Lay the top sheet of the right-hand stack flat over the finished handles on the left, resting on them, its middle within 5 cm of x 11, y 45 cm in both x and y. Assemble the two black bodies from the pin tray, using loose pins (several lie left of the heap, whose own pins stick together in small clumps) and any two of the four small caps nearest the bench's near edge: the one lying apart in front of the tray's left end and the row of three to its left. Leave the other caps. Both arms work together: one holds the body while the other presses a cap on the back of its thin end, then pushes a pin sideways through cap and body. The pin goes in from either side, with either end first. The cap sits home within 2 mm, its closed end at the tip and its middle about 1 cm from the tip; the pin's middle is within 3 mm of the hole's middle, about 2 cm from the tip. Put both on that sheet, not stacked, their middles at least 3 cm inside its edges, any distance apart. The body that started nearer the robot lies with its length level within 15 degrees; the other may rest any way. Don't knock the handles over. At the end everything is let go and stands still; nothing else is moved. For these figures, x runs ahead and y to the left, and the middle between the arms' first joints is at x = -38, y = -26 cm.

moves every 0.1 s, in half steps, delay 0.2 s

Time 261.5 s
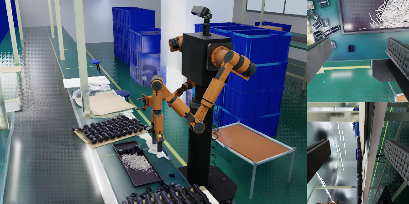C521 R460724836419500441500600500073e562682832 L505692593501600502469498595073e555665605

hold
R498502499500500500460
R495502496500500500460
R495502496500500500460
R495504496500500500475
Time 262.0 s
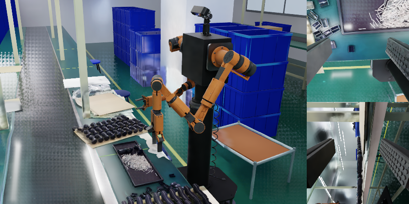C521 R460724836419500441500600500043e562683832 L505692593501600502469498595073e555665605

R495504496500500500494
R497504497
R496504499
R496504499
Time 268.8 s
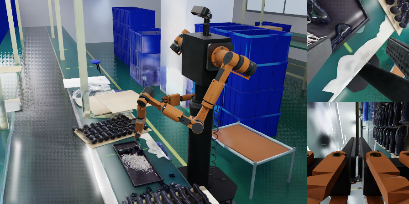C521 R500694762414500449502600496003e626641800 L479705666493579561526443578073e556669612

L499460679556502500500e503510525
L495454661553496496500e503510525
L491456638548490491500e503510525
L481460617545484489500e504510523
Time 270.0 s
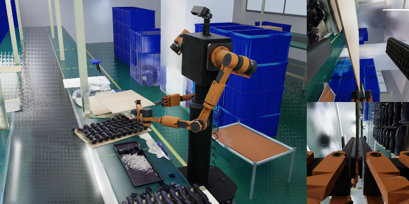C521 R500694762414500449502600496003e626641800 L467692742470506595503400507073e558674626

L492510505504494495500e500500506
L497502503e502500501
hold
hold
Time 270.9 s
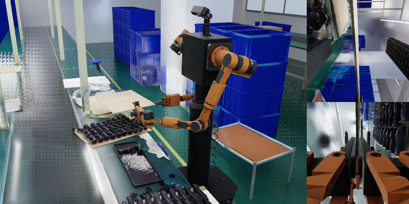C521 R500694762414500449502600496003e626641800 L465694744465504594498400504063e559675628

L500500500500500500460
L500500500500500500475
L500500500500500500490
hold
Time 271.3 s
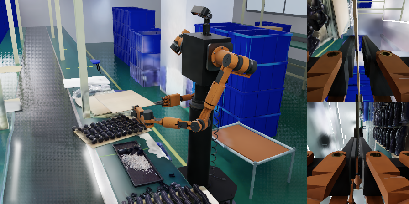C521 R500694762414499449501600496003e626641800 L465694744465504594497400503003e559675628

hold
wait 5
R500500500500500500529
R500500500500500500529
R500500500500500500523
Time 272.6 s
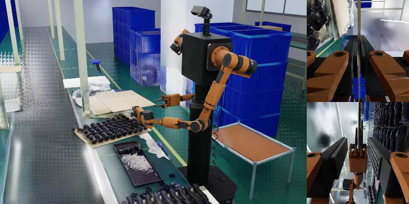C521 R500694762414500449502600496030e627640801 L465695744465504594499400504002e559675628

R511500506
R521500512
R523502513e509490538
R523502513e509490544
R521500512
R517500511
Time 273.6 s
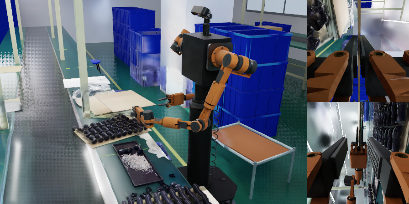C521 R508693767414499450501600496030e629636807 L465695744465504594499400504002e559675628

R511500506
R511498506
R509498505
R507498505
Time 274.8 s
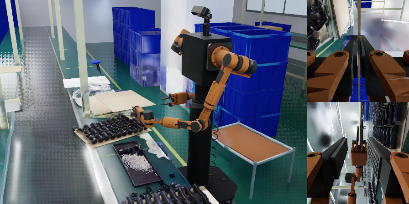C521 R513693770414499449501600496030e631633810 L465695744465504594499400504002e559675628

R506500502
R504500501
R503500503
R503498503
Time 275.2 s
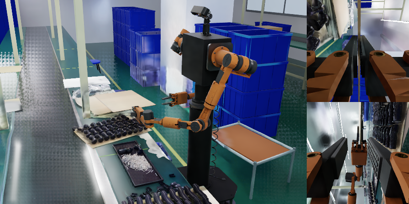C521 R514693770414499449501600496030e631632810 L465695744465504594499400504002e559675628

R504498501
R506500502
R506500502
hold
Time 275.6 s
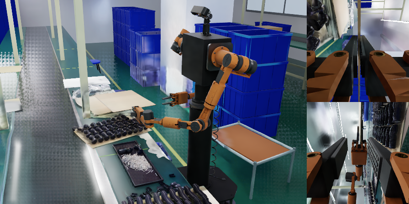C521 R515693771414499449501600496030e632631810 L465695744465504594499400504002e559675628

hold
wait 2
L506502485501500498498e508504490
L523506440506500496498e534516466
L546512383510500497498e571528437
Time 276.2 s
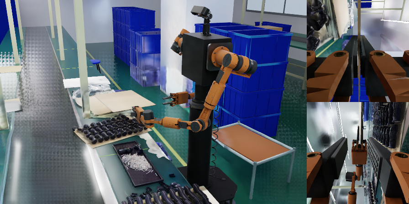C521 R515693771414499449501600496030e632631810 L465694743466504594498400504002e562676625

L572514333511500498498e604530411
L602506299510502502498e629522395
L629494284503504508498e648508387
L655480287498508512498e654488387
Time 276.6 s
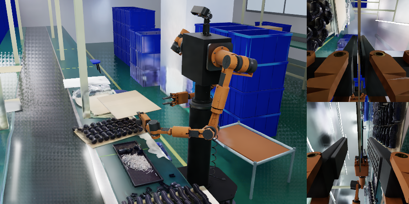C521 R515693771414499450501600496030e632631810 L480695710466496594498400495002e580679609

L673468309492512514498e647468393
L673460343488516515498e632454405
L660462383486520514498e604448422
L625468417487518512497e575454443
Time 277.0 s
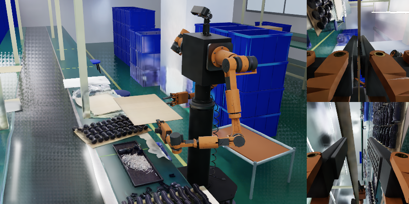C521 R515693771414499449501600496030e632631810 L510688673473496596507400498003e606677590

L575480455491512507497e542470467
L527492485495504502497e515488489
L505500498
hold
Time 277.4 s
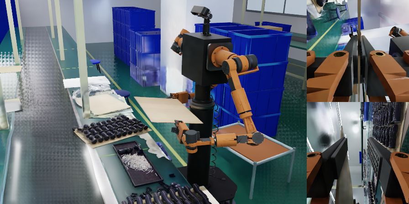C521 R515693771414499449501600496030e632631810 L533682658485502599515401504003e621669579

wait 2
L495500492503496499497e503502503
L480506467508486497497e516502508
L466514432511470493497e535504515
L457524394516454491498e555502523
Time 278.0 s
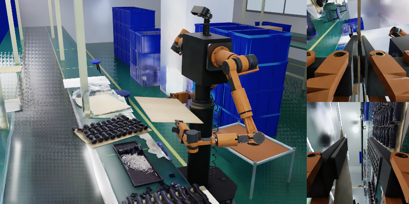C521 R515693771414499450501600496030e632631810 L532682656482501598514401503003e623669580

L459536354519442490498e570500531
L474546313518432487498e578498536
L499554275516424487497e585492541
L536560251511418487498e589486542
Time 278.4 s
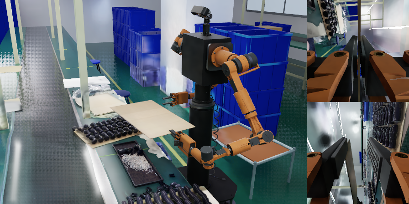C521 R515693771414499450501600496030e632631810 L523689623441491580507400495002e637668586

L580558233506414489498e590480545
L624550235502416490498e584474543
L652538256497422490498e574472541
L669524286495430492498e565472537
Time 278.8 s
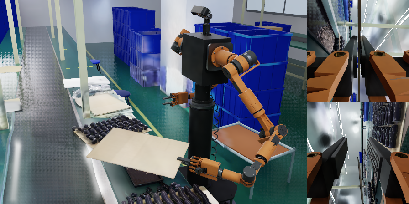C521 R515693771414499450501600496030e632631810 L534700574407494536504400493002e653665594

L662508326495442492498e553474531
L632500377494458493498e539478521
L581498432495476496498e521486512
L530498477499492497498e509496505
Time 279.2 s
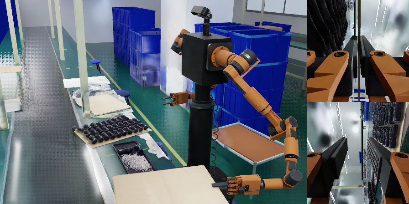C521 R515693771414499450501600496030e632631810 L571704528401501485499400499002e666660601

L505500498
hold
hold
hold
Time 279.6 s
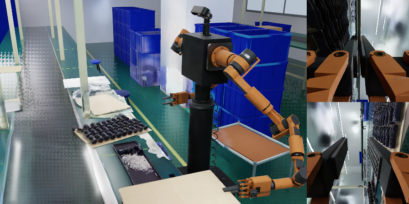C521 R515693771414499450501600496030e632631810 L575704525402502481498400499002e668659602

L501512498e489506496
L501538496e470518484
L501564496e449526472
L496570499e437528463
L495558502e440522467
L494536504e458514476
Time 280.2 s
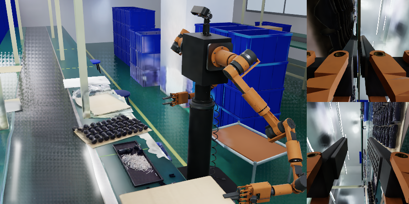C521 R515693771414499450501600496030e632631810 L575715525402502481498400500002e661663599

L495512502e478506485
Le490502492
Le492500493
Le492500493
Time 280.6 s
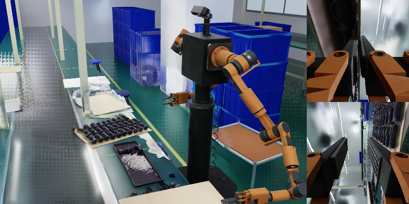C521 R515693771414499450501600496030e632631810 L574719526402501481499400500003e655665596

Le492500493
Le492500493
L500500500500502500540e492500493
L500500500499502502540e493500491
L500500500499500502533
L500500500500500500514
hold
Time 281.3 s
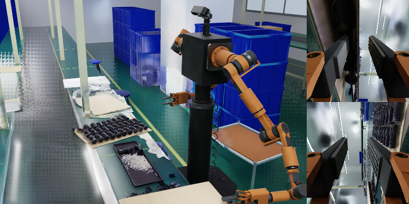C521 R515693771414499450501600496030e632631810 L574719526402500482500400500040e654665595

hold
hold
hold
L512500502
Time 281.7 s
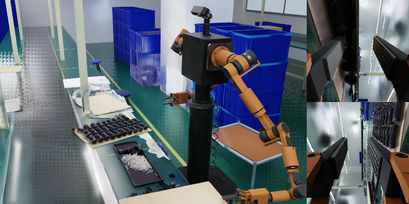C521 R515693771414499450501600496030e632631810 L574719526402501482499400500041e654665595

L525500503
L528500504
L526500505e492512514
L526500505e488514515
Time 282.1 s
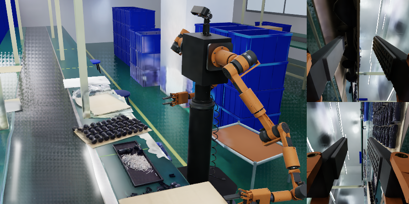C521 R515693771414499450501600496030e632631810 L578719527402500482500400500041e654665595

L526500504
L526500505
L537464505500500500485
L542428507500500500485
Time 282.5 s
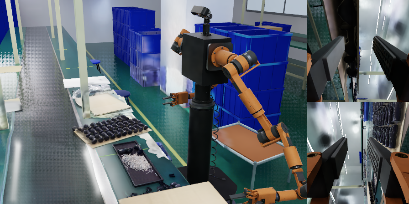C521 R515693771414499450501600496030e632631810 L584719528402500482500400499041e656665598

L529414507501500498490e567486572
L509404504e554486567
L502400501
L499398504
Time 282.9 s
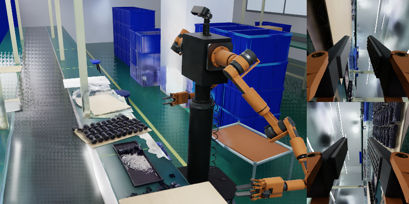C521 R515693771414499450501600496030e632631810 L589703528402501483500400499025e666662606

L499398502
L499398502e532478529
L502442501e513494518
L502488501
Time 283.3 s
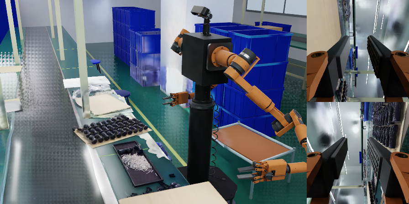C521 R515693771414499450501600496030e632631810 L589678528402501482500400499025e676656614

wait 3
R496498494499498502500e497506501
R490490475497494507500e491520501
R484480451495488513500e485534499
R479470426495480519500e475550497
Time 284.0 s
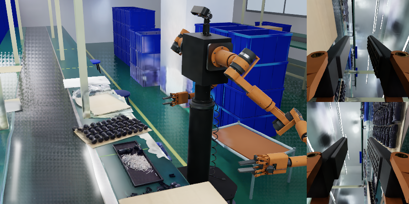C521 R515692770414498449500600496030e631633810 L589676528402501482500400500025e677656616

R474460405495474526500e465564497
R476450388494468532500e453576495
R481442375495464537500e442586491
R491436366497460542500e430592488
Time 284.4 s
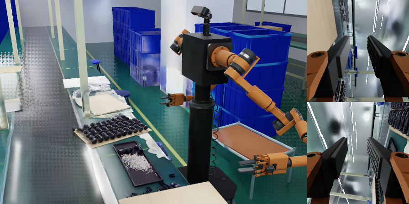C521 R510683750428480434482598490030e623646810 L589676528402501482500400500025e677656616

R503436362499456547500e415594487
R513440364501454549500e398596481
R522448367504452553500e385594476
R530460375509450557500e369588472
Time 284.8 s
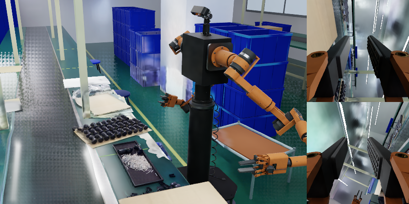C521 R510672724458462417459589480030e608663807 L589676528402501482500400500025e677656616

R534476387514450559500e358578470
R530496402518452560500e348564466
R520516418524454560500e339550463
R505532431528456562500e333534460
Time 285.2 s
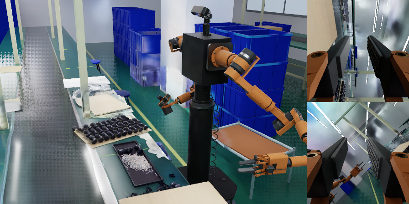C521 R518665695515465408433566464030e576681800 L589676528402501482499400500025e677656616

R485548449532462561500e333516460
R458552465537468561500e334500463
R434554477540474558500e336484464
R410550489539480555500e344470465
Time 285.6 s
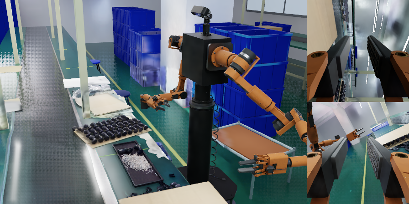C521 R518673685548497412422545456030e546686793 L589676528402501482499400500025e677656616

R390540503540486553500e354456466
R375524513541494550500e364446470
R369512519538498546500e379440476
R365496524535502543500e391436478
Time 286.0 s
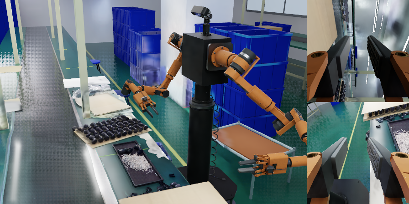C521 R495684684549548427413523456030e510678785 L589676528402501482499400500025e677656616

R372484528531506537500e406436482
R385476532527508531500e422440486
R401472529522508526500e437446487
R419470523518506522500e450454490
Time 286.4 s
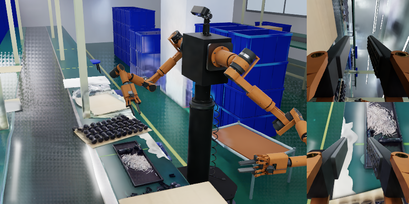C521 R471683689532573440408509462030e491667781 L589676528402501482499400500025e677656616

R442476519511506515500e466466494
R468484511505504508500e482482497
R490494505e494492500
hold
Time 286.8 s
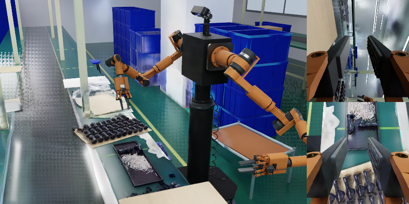C521 R456678694518583447406500467030e482658779 L589676528402501482499400500025e677656616

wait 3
R508510484503498499500e502498490
R530534443505492498500e508494469
R558564398507486498500e516488446
R579592376513484500500e522484429
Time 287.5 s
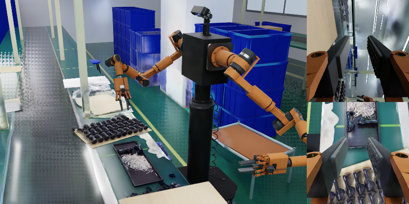C521 R458682690520585450406502465030e482657776 L589676528402501482499400500025e677656616

R585610376518482504500e528478421
R580616391518484509500e530474420
R561608418516488515500e532478431
R539588446513490516500e527480446
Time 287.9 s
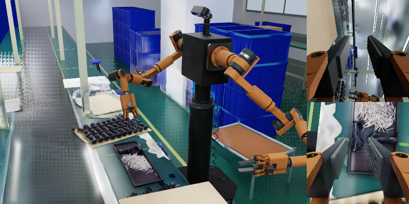C521 R472701667522590462410504456030e486654764 L589676528402501482499400500025e677656616

R520552469509494510500e517486466
R509516488e508494486
R501500496
hold
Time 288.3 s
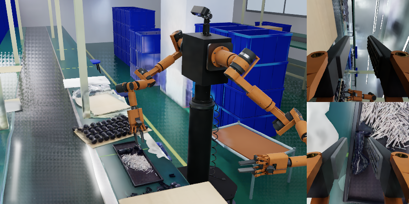C521 R480717657518594471413501451030e491650753 L589676528402501482499400500025e677656616

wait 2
R501512496498502499500e504506501
R502534490498506499500e509508499
R500536489500508500500e510506497
R501518496e505502498
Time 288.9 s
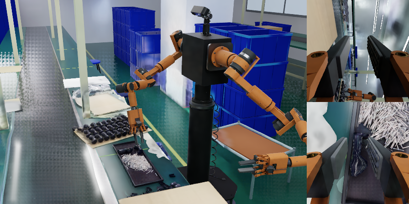C521 R479720656516594469412500453030e492650753 L589676528402501482499400500025e677656616

hold
hold
hold
hold
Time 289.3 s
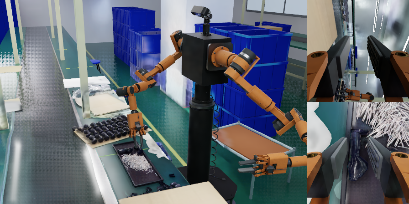C521 R479722656515594470411500455030e492651753 L589676528402501482499400500025e677656616

R500502500
R500504500
R500504500
R500504500
R500506500
R500506500
R500504500
